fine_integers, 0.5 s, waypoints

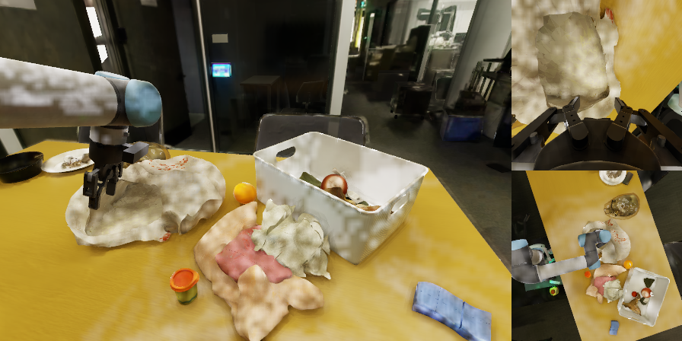R 469 231 114, -25 24 -94, -91 -39 15, 70. Camera 116 -335 470, 81 33 -48, 36 -93 -3
46947,23062,11414,-25155,17079,5380,7017

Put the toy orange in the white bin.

47175,22638,19109,-28039,9483,4761,7007
